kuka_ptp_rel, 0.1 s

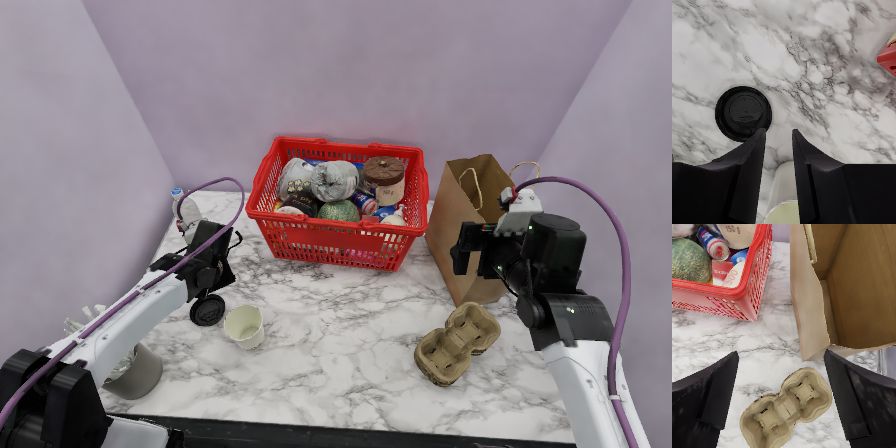R joints 0 65 71 -32 -6 -2, 351 -285 309, 89 11 -43, 11 -99 -2, 86. L joints -13 86 63 -34 -25 -36, 359 281 131, 57 31 -76, 50 -86 3, 27. Camera -42 -24 833, 64 3 -76, 5 -100 1

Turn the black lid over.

L: PTP_REL {A1 0.12, A2 1.10, A3 -0.43, A4 0.68, A5 -0.25, A6 -0.65}
L: GRIP(25.5)
